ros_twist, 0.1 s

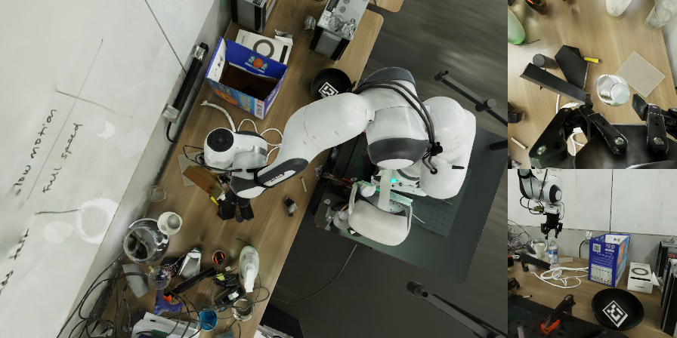R 593 314 206, 4 26 -97, 97 -25 -2, 66. Camera 441 323 1407, 3 -7 -100, -91 -41 0

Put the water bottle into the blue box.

twist: {linear: {x: 0.003, y: -0.002, z: 0.004}, angular: {x: 0.00, y: 0.00, z: 0.00}}
gripper: {position: 0.066}
